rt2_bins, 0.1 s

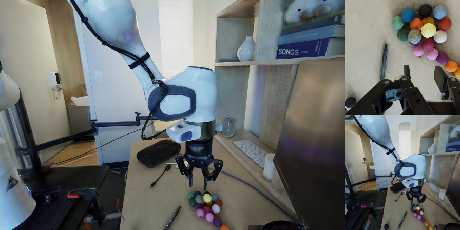R 546 41 106, 0 2 -100, 92 -40 -1, 39. Camera 452 -386 456, 5 96 -28, 100 -6 -3

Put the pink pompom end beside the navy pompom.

0 128 128 125 128 128 128 139
